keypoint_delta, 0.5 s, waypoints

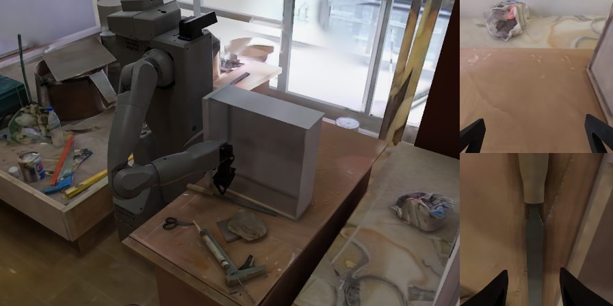R -24 1237 1524, 0 100 0, 43 0 90, 46. L 268 1167 1726, 77 37 -52, -56 0 -83, 89. Camera 1299, 0 56 83, 100 0 0

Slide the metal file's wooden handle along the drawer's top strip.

R512535489501500503498499495 L499499498502500504497500497
